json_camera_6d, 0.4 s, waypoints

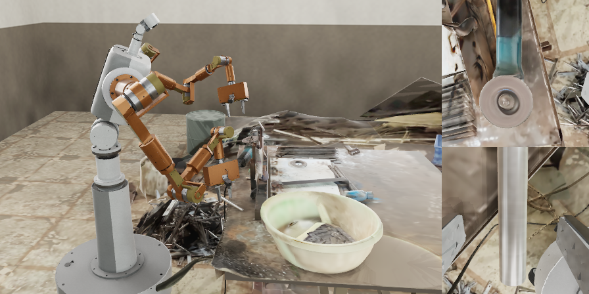R 17 215 1843, 14 98 14, -81 19 -55, 47. L 81 -181 2258, 15 99 -3, -89 15 44, 77. Base. Head -5 54. Camera 856, 0 -94 -34
{"right": {"position": [0.017, 0.215, 1.843], "rotation": [0.567, 0.039, -0.823, -0.812, 0.193, -0.551], "gripper": 0.047}, "left": {"position": [0.081, -0.181, 2.258], "rotation": [-0.436, 0.037, -0.899, -0.887, 0.151, 0.436], "gripper": 0.077}, "base": [0.000, 0.000, 0.000], "head": [-0.079, 0.949]}

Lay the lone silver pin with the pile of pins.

{"right": {"position": [0.018, 0.222, 1.845], "rotation": [0.566, 0.039, -0.823, -0.813, 0.193, -0.550], "gripper": 0.046}, "left": {"position": [0.080, -0.181, 2.258], "rotation": [-0.438, 0.038, -0.898, -0.886, 0.151, 0.438], "gripper": 0.076}, "base": [0.000, 0.000, -0.001], "head": [-0.079, 0.947]}
